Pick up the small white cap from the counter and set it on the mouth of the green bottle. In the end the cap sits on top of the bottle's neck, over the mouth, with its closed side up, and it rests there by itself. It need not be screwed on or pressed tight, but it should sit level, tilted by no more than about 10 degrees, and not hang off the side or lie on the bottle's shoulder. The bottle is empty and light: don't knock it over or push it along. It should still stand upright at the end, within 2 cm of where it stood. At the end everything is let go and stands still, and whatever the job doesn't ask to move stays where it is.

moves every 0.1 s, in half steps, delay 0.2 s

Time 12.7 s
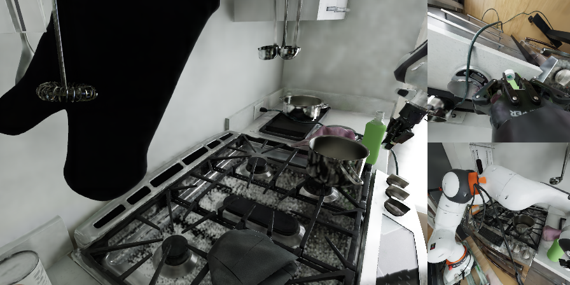C525 R664602464468594511477504403029e633508353

R487348476490502502490
R478352476490502500490
R460362474490502500490
R443370474491504498490
R437408473491504498490
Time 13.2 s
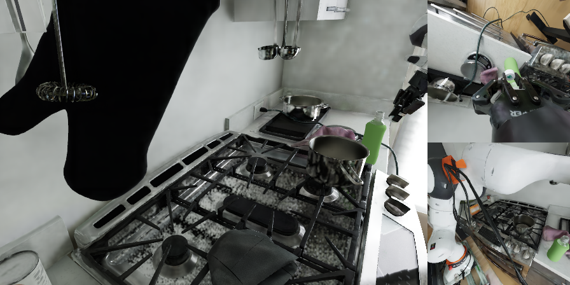C525 R662578464466593511477504403029e637501347

R439442472489504498490
R448472470489502498490
R463488471489502498490
R471494471489504498490
R476492473490504500490
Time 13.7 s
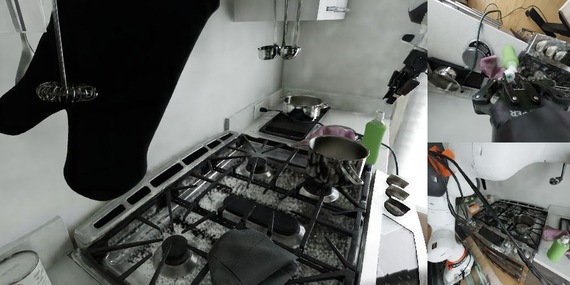C525 R651563464467594512478504403029e637498342

R478490472492504500490
R478490472492504500490
R478490472492504500490
R480490472492504500490
R486494472492504500490
